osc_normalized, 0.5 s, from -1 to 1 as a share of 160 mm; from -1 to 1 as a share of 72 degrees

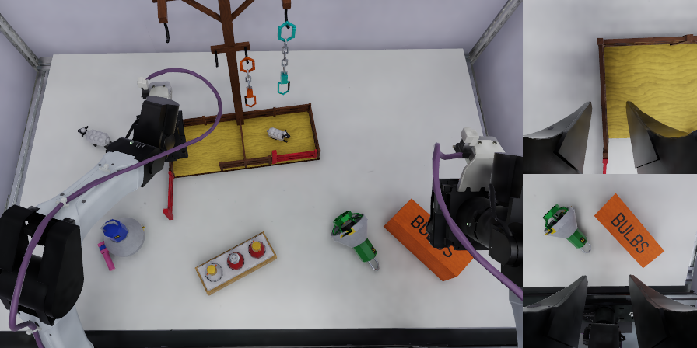R 235 -322 249, 49 1 -87, 1 -100 0, 48. L 477 189 52, 65 8 -76, 11 -99 0, 40. Camera 68 -35 899, 37 2 -93, 0 -100 -2

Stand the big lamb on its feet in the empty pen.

[0.000, 0.000, 0.000, 0.000, 0.000, 0.000, -0.11, 0.102, 0.491, 0.294, -0.028, 0.030, 0.356, -0.30]
